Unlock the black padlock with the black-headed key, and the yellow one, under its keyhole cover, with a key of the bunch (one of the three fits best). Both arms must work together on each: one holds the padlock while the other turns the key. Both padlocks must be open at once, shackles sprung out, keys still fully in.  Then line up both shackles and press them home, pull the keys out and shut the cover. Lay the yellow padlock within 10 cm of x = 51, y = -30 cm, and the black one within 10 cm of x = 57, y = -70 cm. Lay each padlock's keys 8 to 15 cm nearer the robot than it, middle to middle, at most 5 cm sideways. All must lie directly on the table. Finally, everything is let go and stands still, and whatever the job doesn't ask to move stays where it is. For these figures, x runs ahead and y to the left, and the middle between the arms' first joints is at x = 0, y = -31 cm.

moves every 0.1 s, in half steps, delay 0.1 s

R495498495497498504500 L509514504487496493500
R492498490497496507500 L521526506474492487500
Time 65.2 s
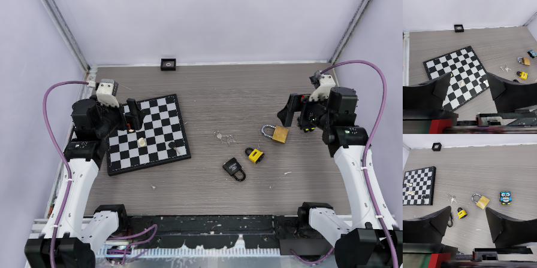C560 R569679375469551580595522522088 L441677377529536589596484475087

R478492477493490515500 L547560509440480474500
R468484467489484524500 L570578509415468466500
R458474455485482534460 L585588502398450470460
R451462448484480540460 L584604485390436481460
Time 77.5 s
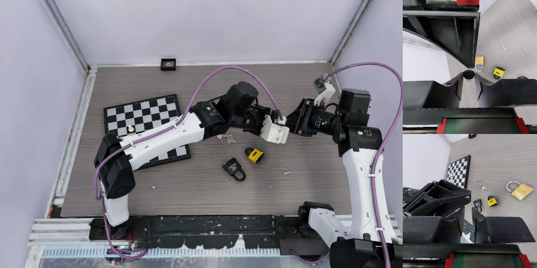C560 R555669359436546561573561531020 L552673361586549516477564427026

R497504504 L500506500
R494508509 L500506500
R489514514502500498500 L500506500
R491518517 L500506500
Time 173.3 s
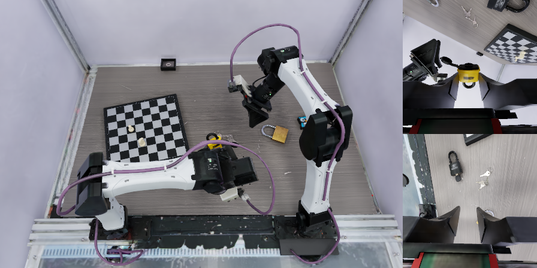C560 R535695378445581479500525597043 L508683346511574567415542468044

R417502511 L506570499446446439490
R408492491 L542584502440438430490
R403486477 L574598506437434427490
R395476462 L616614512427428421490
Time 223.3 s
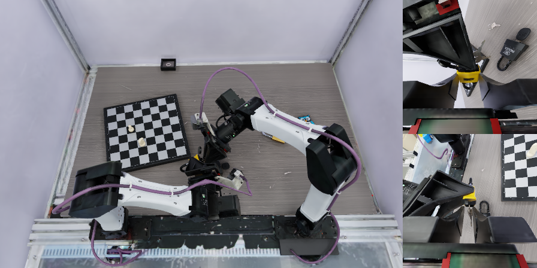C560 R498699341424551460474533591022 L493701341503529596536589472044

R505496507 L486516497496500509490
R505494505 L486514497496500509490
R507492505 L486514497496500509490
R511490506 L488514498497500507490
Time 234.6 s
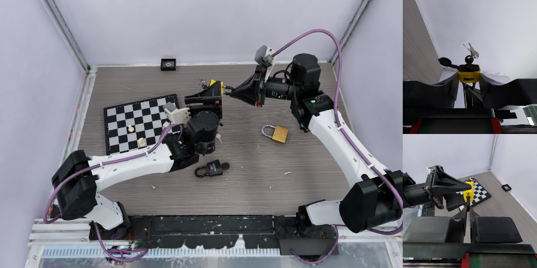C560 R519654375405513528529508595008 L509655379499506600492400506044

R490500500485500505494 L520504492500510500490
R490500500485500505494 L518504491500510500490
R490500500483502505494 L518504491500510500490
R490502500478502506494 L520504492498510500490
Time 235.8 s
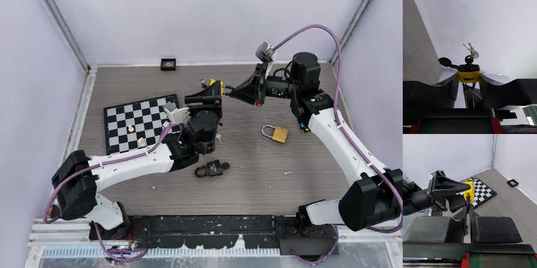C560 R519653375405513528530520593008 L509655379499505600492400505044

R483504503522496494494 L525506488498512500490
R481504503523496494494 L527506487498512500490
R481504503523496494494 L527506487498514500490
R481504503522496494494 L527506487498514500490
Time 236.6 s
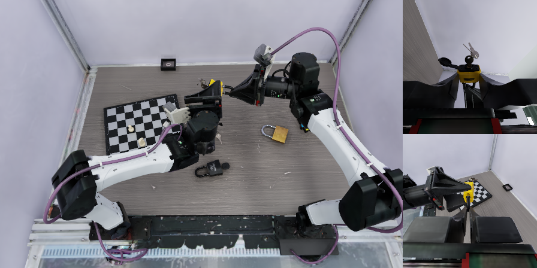C560 R518653376405513528529509595008 L509655379499505600492400505044

R494500501500502500528 L500506500500502500490
R494500501500502500524 L498506502
L464504520500482502490
R500500498 L461504521500480502490
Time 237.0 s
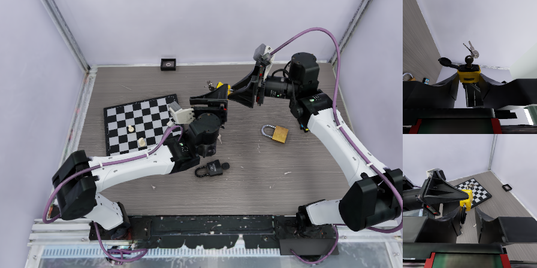C560 R518653376405513528529509595034 L514655377509506599493401507044

R505500497 L461504521500480502490
R522498492 L461504521500480502490
R535496488 L461504521500480502490
R542496484 L463504522500482502490
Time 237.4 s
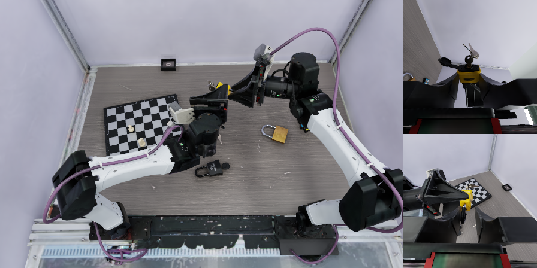C560 R519653376405512529530509595034 L514655377509506599493401507044

R532498480 L464504520500480502490
R527502477 L464504516500480502490
R524508478 L467504514500482502490
R526512481 L473504511500486500490
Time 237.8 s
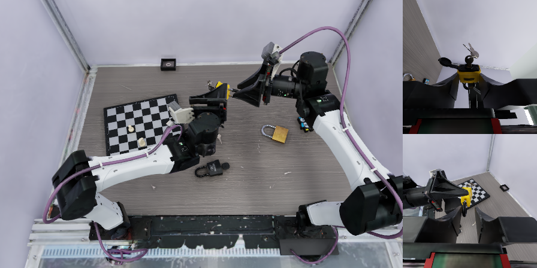C560 R523651375405511530531508595034 L513655377507506600493400507044

R528512481 L482502507500490500490
R524512478 L489502502
R525510476496494499500 L496502499
R523510476496494499500
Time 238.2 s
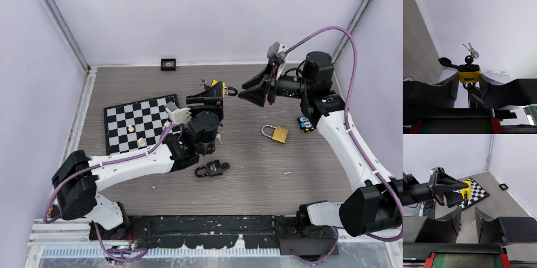C560 R526651375405511530531508595034 L510655379501506600493400506044

R516512479496496499500 L502504498
R510514480 L502504498
R506514481 L502504498
R505516483496496499500 L502504498
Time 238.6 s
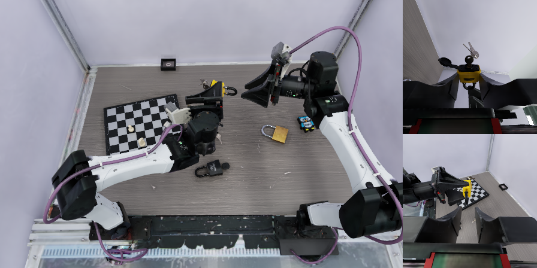C560 R528650374405511530530507595034 L510655379501506600492400506044

R505518485494496499500 L502504498
R505518485494496499500 L502504498
R507520487494498499500 L502504498
R506518491 L502502498
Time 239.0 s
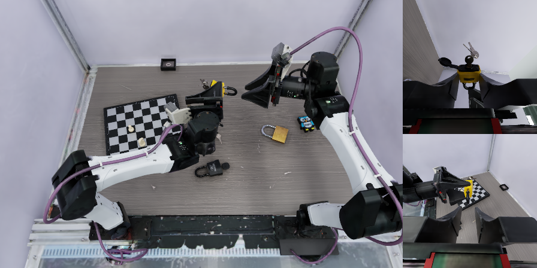C560 R528650373405511528529508595034 L510655379501506600493400506044

R503514494
R500506500
hold
hold
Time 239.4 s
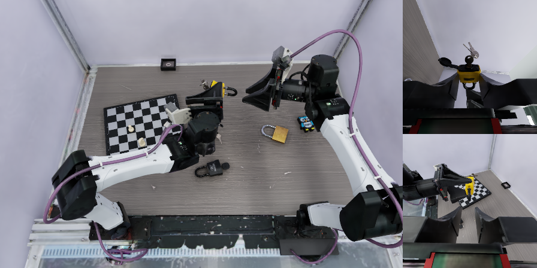C560 R528652372405512528529509595034 L510655379501506600493400506044

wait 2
R495500503
R493502507
R488502508
R488502510
R483504515
R476504518
R468504518
R466502520
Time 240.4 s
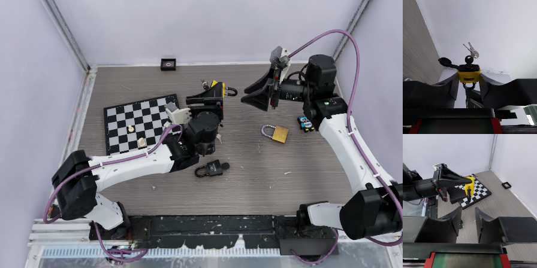C560 R526653373404512527528509596034 L510655379502506600493400506044

R468500520
R468498520
R476494520
R482492519
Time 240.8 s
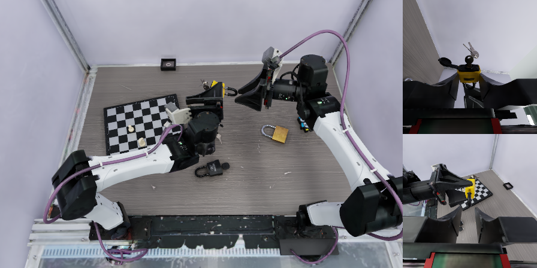C560 R522654373404513526527509596034 L510656379502506600493400506044

R489490516504504503466
R489490514504504503466
R490488512504504503479
R490490512504504503494
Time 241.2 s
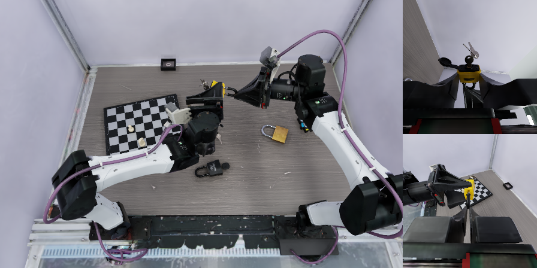C560 R522654374405513527528510595008 L510656379501506600493400506044

R492490511504502503494
R492490509504502501494
R497490506
R497490504
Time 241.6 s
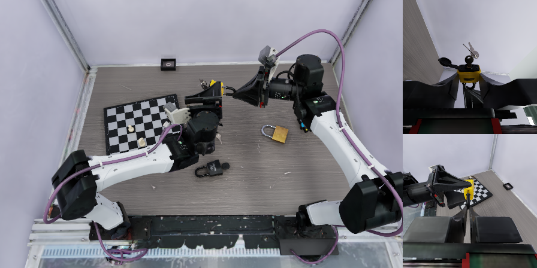C560 R521654375405512527528510595008 L509656379500506600493400506044

R500490502 L505500497
R500490502 L505500497
R498490502 L507500495
R495492503 L511500496500504500490
R491492502 L513500494500506500490
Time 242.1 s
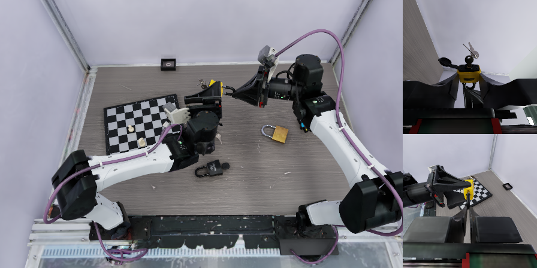C560 R521654375405512528529510595008 L508655380499506600492400506044

R491494502 L516500493500508500490
R489496502 L520502492500510500490
R489498502 L522502490500512500490
R487498502 L525502488500512500490
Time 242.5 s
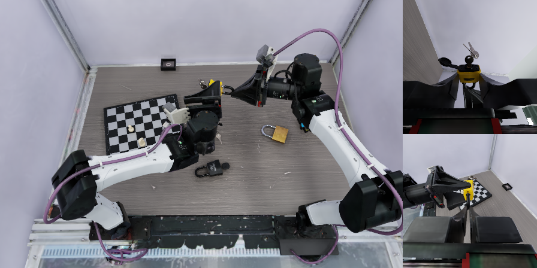C560 R520654376405513528529509595008 L508655380498506600492400505044

R485498501502498502494 L527502487500514502490
R484498501 L531502486500514500490
R484500501 L534502484500516500490
R482500501 L538502481500518500490
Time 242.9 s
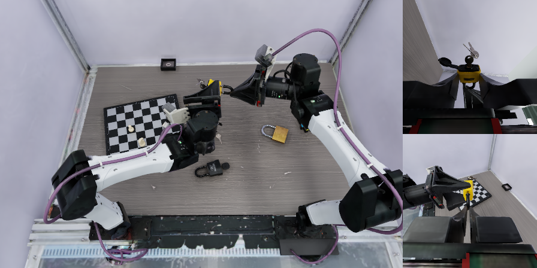C560 R519654376405512529530509595008 L507655380497506600492400505044

R480502500500496500494 L543502480498522500490
R480502498 L546502480498522500490
R482502499 L549502479498524500490
R484502497 L551502477498526500490
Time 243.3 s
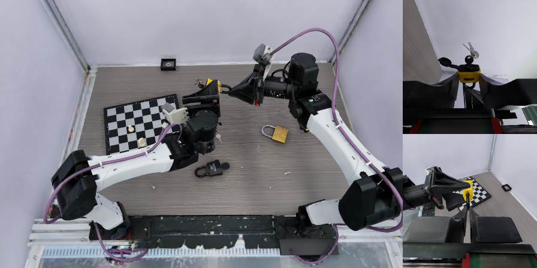C560 R518654377405512529530509595008 L506655380495505600492400505044

R487502495 L553502476498526500490
R487502495 L553502476498526500490
R487504495 L553502476498526500490
R487502493 L553502476498526500490
R487502493 L555502476498526500490
R487502493 L555504476498526500490
R489502494 L555502476498526500490
R489502494 L555502476498526500490
R487502493 L555502476498528500490
R487502493 L555502476498528500490
R487502493 L555502476498526500490
R489502494 L555502476498526500490
R500500500500500500494 L500500500500500500490
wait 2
L504500499
L509500496500504500490
R500500498 L513500494500506500490
R501500496 L520500492500510500490
R501498494502498500494 L524502490500512500490
R501498494 L527502489500514500490
R501498494504496501494 L531502488500516500490
R501498492504496499494 L538502485498518500490
R501498492506496499494 L538502485498520500490
R503498493508496500494 L539502485498520500490
R503498493511496498494 L539502485498520502490
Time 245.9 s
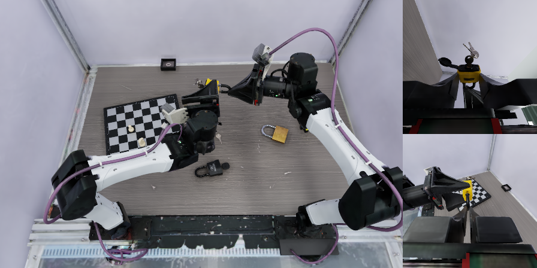C560 R518654377405512529530508595008 L506655380494505600492400505044

R503498494513496498494 L539502485498520502490
R503498494515496497494 L539502485498520502490
R503498494517496497494 L540502483498520502490
R501500494519496495494 L539502485498520502490
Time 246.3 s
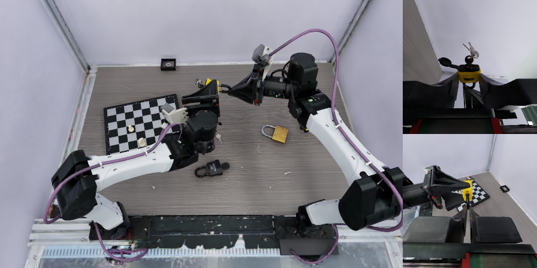C560 R518654377405512529530504595008 L506655380494505600491400505044

R501500494519496495494 L538502485500520502490
R501498494521496496494 L535502486500518502490
R501500494523494494494 L533502486500518502490
R501500496523494496494 L533502488500518502490
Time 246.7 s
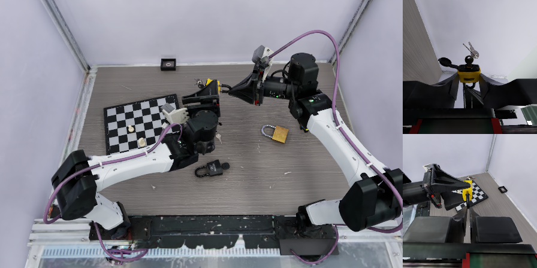C560 R518654377405513529529499596008 L506655380495505600491401505044

R499500496521494496494 L533502488500518502490
R499500496517494497494 L533502488500518502490
R499502496513496498494 L533504488500518502490
R497502495508496500494 L533504488500518502490
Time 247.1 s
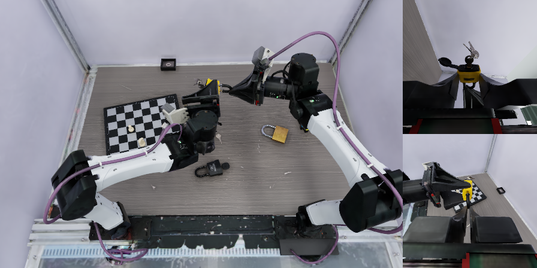C560 R518653377405513529529496596008 L506655380495505600491401505044

R497502493504496501494 L533504488500518502490
R497502493500498502494 L533504488500518502490
R497502493495498503494 L533504488500518502490
R497502493495498503494 L533504488500518502490
R497502493495498503494 L533502488500518502490
R497502493 L533504488500516502490
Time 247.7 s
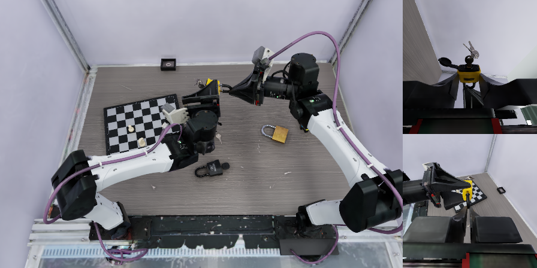C560 R518653377405513529529498596008 L507655380495505600491401505044

R497502495 L533504488500516502490
R497502495 L531504488500516502490
R497502495 L531504488500516502490
R497502495 L531502488500516502490
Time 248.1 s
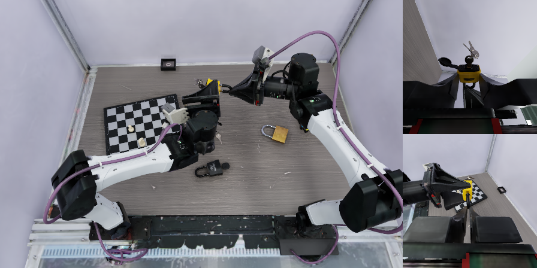C560 R518653377405513529530499596008 L507655380495505600491401505044

R497502495 L531504488500516502490
R497502495 L531504488500516502490
R497502495 L531504488500516502490
R497502495 L531504488500516502490
R497502495 L531504488500516502490
R499502496 L531502488500516502490
R497502495 L531504488500516502490
R497502495 L531504488500516502490
R497502495500496502494 L533504488500516502490
R497502495497496504494 L533504486500518502490
R497502495495496503494 L535504486500518502490
R495502493493496505494 L538504485500520502490
R495502495493496505494 L540502483500520502490
R495502495493496505494 L540504483500520502490
R495502495497496504494 L540502483500520502490
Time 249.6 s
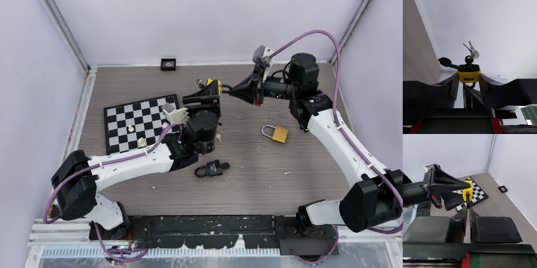C560 R518653376405513529530502595008 L507655380497505600490401505044

R494502497502496502494 L538504485500518502490
R496502499506496501494 L531504488499516504490
R498502500508496500494 L529504489499514504490
R498502500513496498494 L526506491499514504490
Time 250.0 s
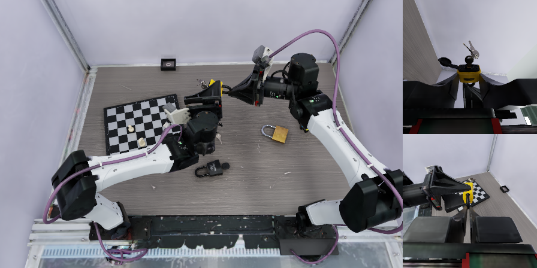C560 R518653376405513529529503596008 L509654379499505600490401505044

R498502502515496499494 L526506491499514504490
R498502502515496497494 L526506491499514504490
R498502502519496497494 L527504489499514504490
R498502502517496497494 L529504489499514504490
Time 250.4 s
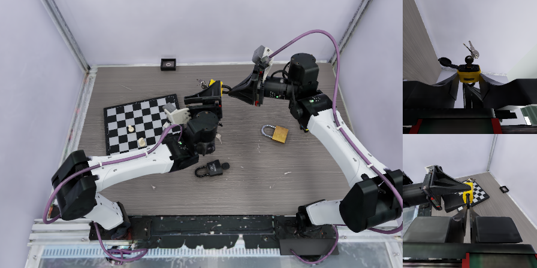C560 R518653376405513528529502596008 L509654379499505600490401505044

R498504502517496497494 L529504489499514504490
R496504501513496498494 L531504488499516504490
R496504501510496500494 L533504486499516504490
R496504499506496499494 L535504486499516504490
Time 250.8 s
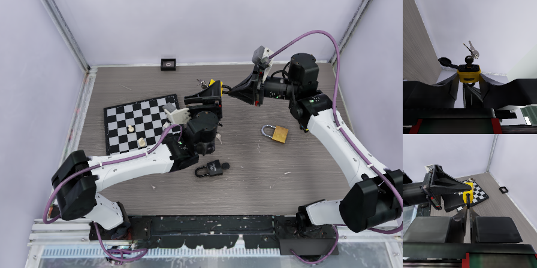C560 R518653376405513528528501596008 L509654379499505600490401505044

R494504499504496501494 L536504484499518504490
R494504499 L538504485499518504490
R494504499 L538504485499518504490
R494504499 L536504484499518504490
R494504499 L536504484499518504490
R496504499 L529504489499514504490
R498502502504498501494 L524506492499512504490
R500502502 L522506492499512504490
R500502502 L517506495499508504490
R502500502 L513506498499506504490
L510506500499506504490
R502500502504500501494 L508506500499506504490
L508506500499506504490
L508506500499506504490
L508506500499506504490
L508506500499506504490
L508506500499506504490
L508506500499506504490
L508506500499506504490
L508506500499506504490
L508506500499506504490
L508506500499506504490
L508506500499506504490
L508506500499506504490
L508506500499506504490
L508506500499506504490
R504500503504500501528 L508506500499506504490
R504500503504500501528 L508506500499506504490
R504500503504500501524 L506506501
R502510498 L472500517500486502490
R503510496 L472500517500486502490
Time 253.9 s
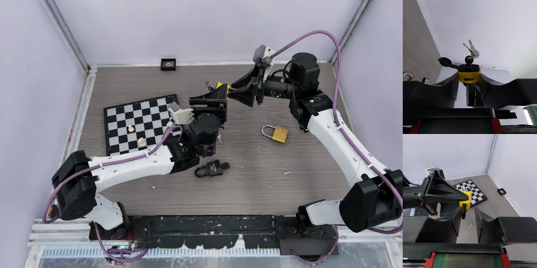C560 R518652377405511529529498596034 L514655377508506599492401507044

R503512496 L475500516500486500490
R503514496 L475496514502486498490
R503514496 L477494512502486498490
R503512496 L480494510502488498490
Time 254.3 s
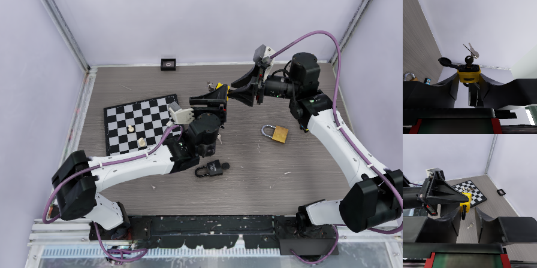C560 R518652377405511529529497596034 L514656377509507599494400508044

R505510495 L480494508503488496490
R509506494 L482494509503490496490
R524502490 L487494506503492496490
R539498485496500499500 L493494505
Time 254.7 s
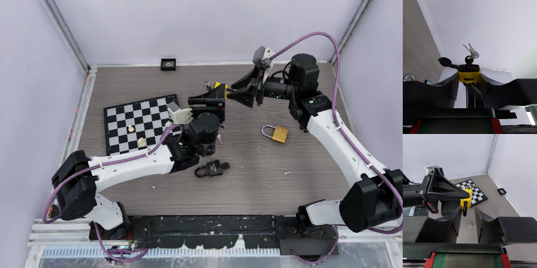C560 R518653376405511528528498596034 L511656378505506600493400507044

R555498480494500499500 L500506498500500510490
R564504473490498498500 L505518495499506524490
R555524468483494495500 L509546485496516562490
R541544465475492493500 L513570476496524595490
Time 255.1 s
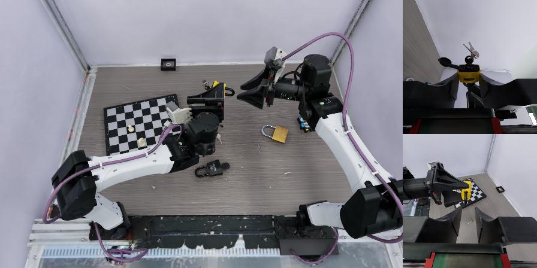C560 R527652374405512529530498596034 L511656378503506600501400506044

R528560461467490492483 L509592463497534626490
R520564457463488491483 L505602454497542646490
R518564457461490493488 L498598449500548653490
R518562457461490493500 L490588447503554653490
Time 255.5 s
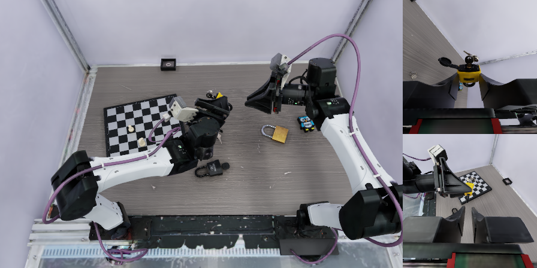C560 R531660369405519524526509596018 L510670375510514599558419505044

R518558461462490495500 L486578444508558650490
R516556460462490495500 L484574446509560646490
R513550462466490498500 L483566448512560643490
R511544461468492498500 L485558452515562637490
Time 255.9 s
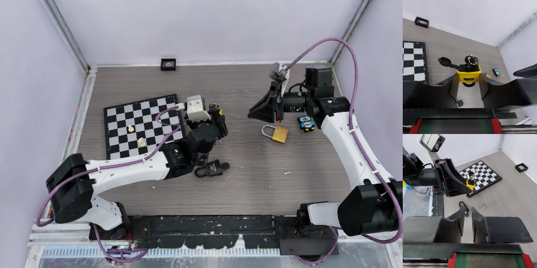C560 R533668365405526517524523594018 L507681370521523595595474485044

R509538463469492500500 L486550455516562631490
R507538465469492502500 L487542459519564626490
R504540466469492502500 L493532462520564620490
R504540470469492502500 L497528465519564616490
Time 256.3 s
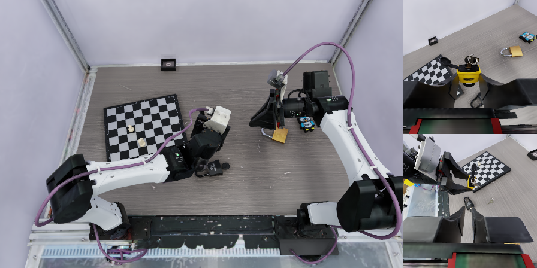C560 R534673361405530512522532592018 L506688366530532590585533460044

R501536474471494503500 L502524466520564610490
R499534475473494505500 L508520469521564606490
R496532479473494505500 L518516471520564599490
R494530480475494505500 L526514472521564596490
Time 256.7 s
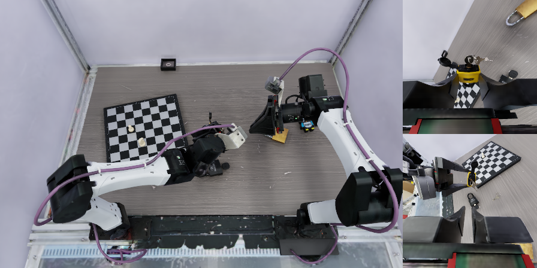C560 R534678359406532508521539590018 L505690363535540585552567447044

R487528485477496506500 L531512475518560587490
R481528484478496506500 L537506478518558579490
R463524491482496507500 L534498484514546558490
R444520495487496506500 L529494485511534541490
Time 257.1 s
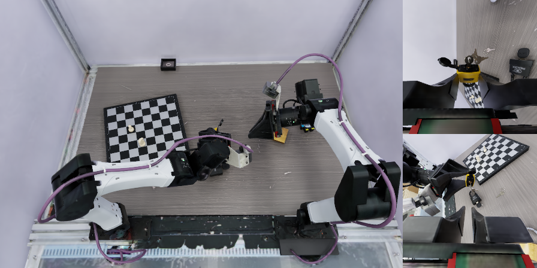C560 R533684358406533505520546586018 L508693361538548579506584446044

R439514499491498506500 L523494488506522523490
R444508504493502505500 L519494487502516513490
R467500512495506503500 L516492489499512506490
R483492513498506502500 L516492489499510504490
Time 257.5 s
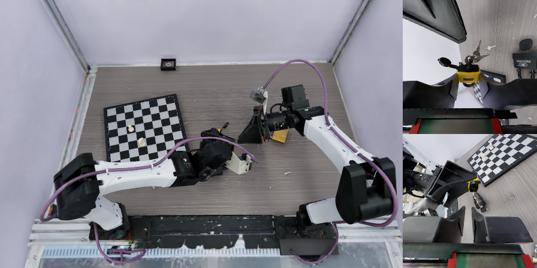C560 R524688356405530500516551585018 L509693361539550577490586449044

R494490511 L514492488498508502490
R497492506 L514492490
R497494504 L509496494
R498496502 L505500497
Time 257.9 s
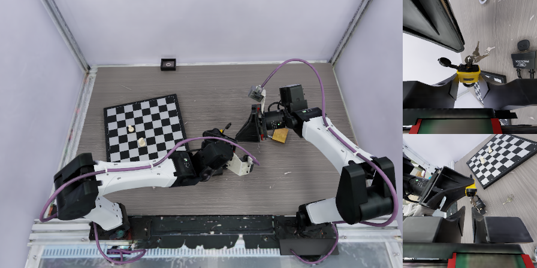C560 R524687357404530502517550585018 L511692359542551575488585449044

R498496502
R498496500
R498496500
R498496500
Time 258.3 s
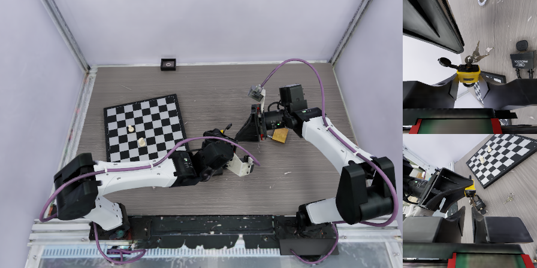C560 R524687357405530502518552584018 L511692359542552575487585449044

R500496500
R500496502
R500496502
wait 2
R497500504
R495506507504498503500
R492510509503496505500
R490514510503494505500
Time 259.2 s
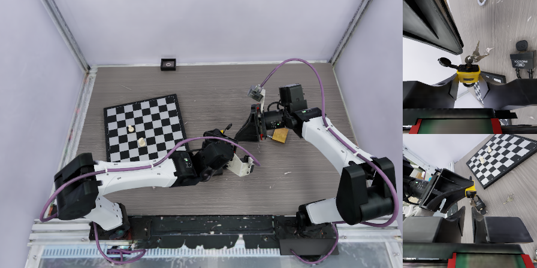C560 R523686358404529503518550585018 L511692359541552575487585449044

R489518506499496504500
R485518501497496504500
R484514497495496503500
R483518495493496503500
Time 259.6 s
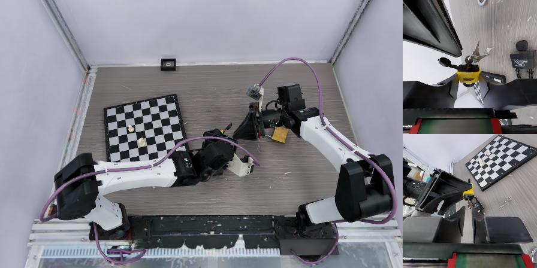C560 R521686359404528502516547587018 L511692359542552575487585449044

R483522495492498500500
R481528494492500500500
R483530495490500498500
R482532497490502498500
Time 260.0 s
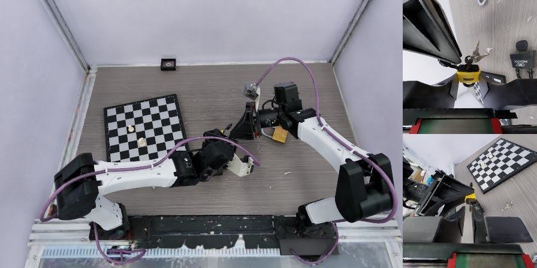C560 R518686358404527501514547587018 L511692359542552575487585449044

R486528499492502499500
R490530500492502499500
R496530501491502496500
R498530500491502496500
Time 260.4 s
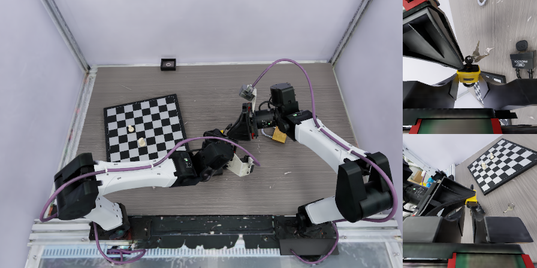C560 R516686358404526501513547587018 L511692359542552575487585449044

R500528500491502496483
R500526498493502497483
R500526498493502497491
R500520490492498500500
